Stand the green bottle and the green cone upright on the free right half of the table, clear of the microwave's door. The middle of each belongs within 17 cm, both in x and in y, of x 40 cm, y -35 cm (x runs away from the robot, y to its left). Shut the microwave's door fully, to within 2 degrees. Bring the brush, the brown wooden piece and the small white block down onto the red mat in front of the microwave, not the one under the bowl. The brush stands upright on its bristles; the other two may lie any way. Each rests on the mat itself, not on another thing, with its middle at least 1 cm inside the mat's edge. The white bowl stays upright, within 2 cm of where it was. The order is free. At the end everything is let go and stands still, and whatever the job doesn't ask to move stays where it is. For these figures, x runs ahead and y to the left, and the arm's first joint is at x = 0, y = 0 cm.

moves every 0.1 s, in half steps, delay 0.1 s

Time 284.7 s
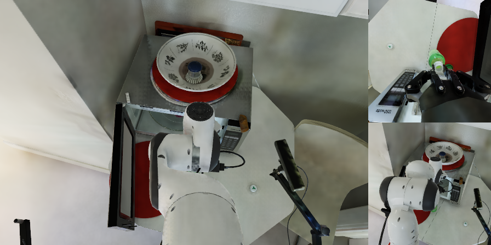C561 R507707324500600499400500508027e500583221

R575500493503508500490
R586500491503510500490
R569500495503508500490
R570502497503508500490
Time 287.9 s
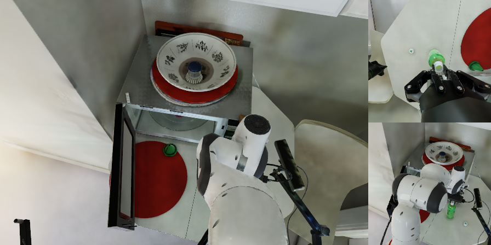C561 R543715320500600500402500521027e507586226

R497500497
R499500496
R499500496
R499500496
R499500496
R497500497
R497500497
R497500497
R497500497
R497500497
R497500497
R497500497
R497498497500502500535
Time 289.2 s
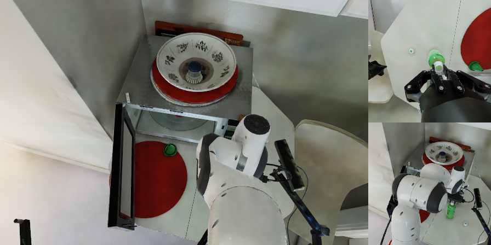C561 R543715320500600500402500521027e507586226

R497498497500502500535
R499498498500502500535
R499498498500502500527
R499498498500502500517
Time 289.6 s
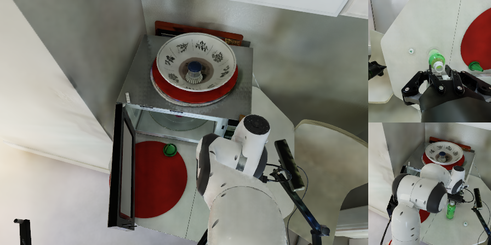C561 R543715319500600500402500521049e507586226

R499498498500502500508
hold
hold
hold
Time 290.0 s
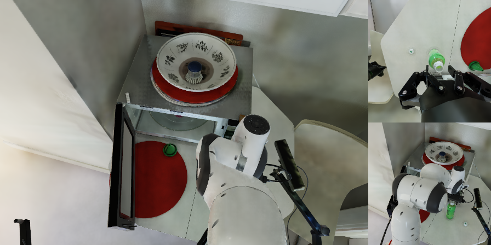C561 R543715319500600500402500522061e507586225

hold
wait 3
R498464501
R496430501
R473420514502498499500
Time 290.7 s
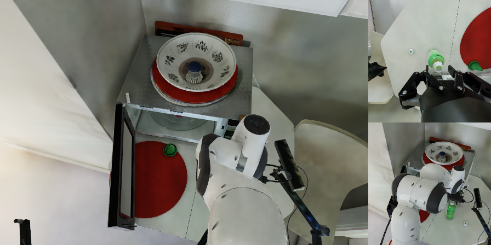C561 R542714319499600500403499522061e507585224

R453422528505496496500
R444440533506494495500
R437482537506494495500
R435518538506494495500
